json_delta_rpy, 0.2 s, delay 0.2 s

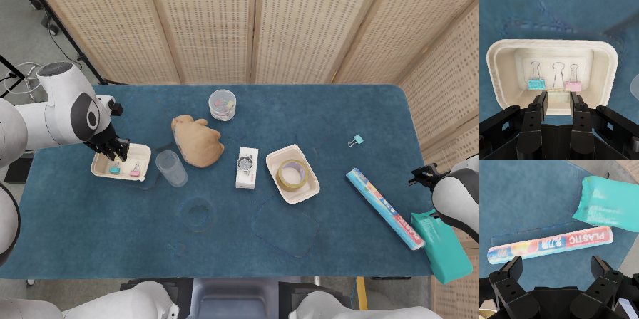R 324 -492 174, 0 0 -100, -89 -46 0, 85. L 430 395 98, -21 -2 -98, -3 -100 3, 28. Camera 139 -8 856, 37 2 -93, 5 -100 0

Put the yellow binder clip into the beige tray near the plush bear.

{"left": {"position": {"x": 0.5, "y": -0.5, "z": 0.1}, "grip": 0.00}}
